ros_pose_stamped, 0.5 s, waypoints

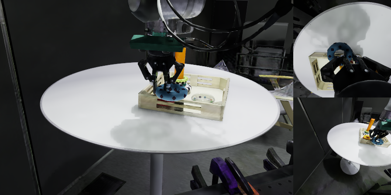R 521 104 93, 3 -2 -100, 59 81 0, 28. Camera -159 380 366, 88 -30 -38, -32 -95 1
pose: {position: {x: 0.5209, y: 0.1038, z: 0.0933}, orientation: {x: 0.308, y: 0.951, z: -0.004, w: 0.018}}
gripper: {position: 0.0282}

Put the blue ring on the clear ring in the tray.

pose: {position: {x: 0.5788, y: -0.0372, z: 0.0983}, orientation: {x: 0.016, y: 1.000, z: -0.003, w: 0.000}}
gripper: {position: 0.0000}
